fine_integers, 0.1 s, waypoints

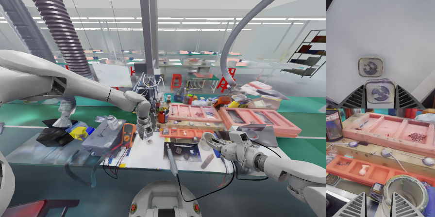R 378 -274 159, 75 23 -62, 29 -96 0, 37. L 477 154 57, 11 7 -99, -52 86 0, 42. Base. Camera 51 25 655, 80 -1 -60, 0 -100 1
37821,-27444,15866,-26845,-3961,-13075,3717,47737,15406,5714,-8095,29060,567,4205,0,0,0

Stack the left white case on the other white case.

37851,-27418,15796,-26813,-3951,-13069,3751,47904,14843,5642,-7961,29141,509,3146,-62,-1,-12
